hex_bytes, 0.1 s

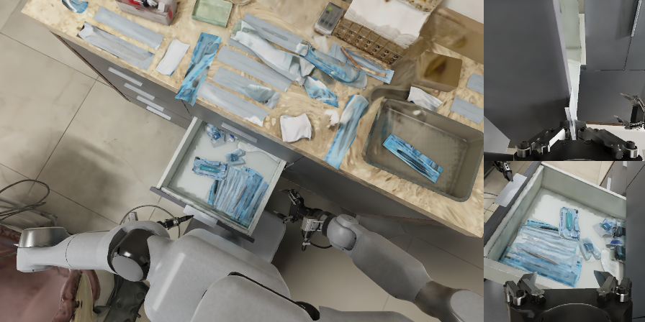R 150 1097 -2, -56 76 31, 17 -27 95, 84. L -194 1218 -65, 94 17 31, 16 -99 5, 7. Camera 1676, 1 99 14, 100 -1 0

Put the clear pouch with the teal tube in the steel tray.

8038058B57F88387CA008800800800800800800FFF
